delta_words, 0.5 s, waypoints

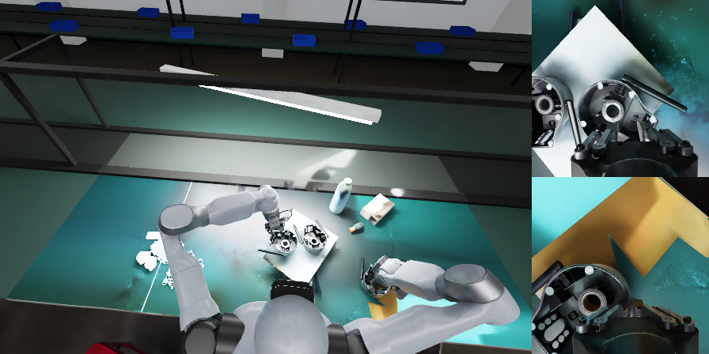R 536 1200 353, 5 100 3, -79 6 -61, 5. L 92 1051 561, 21 98 -3, -96 20 -18, 28. Camera 1240, 2 74 67, 100 -3 0

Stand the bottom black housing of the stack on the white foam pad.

R left 3 up 38 near 2 tipaway 0 close 5 L left 61 up 4 near 1 tipnear 3 ccw 15 tipright 8 open 1
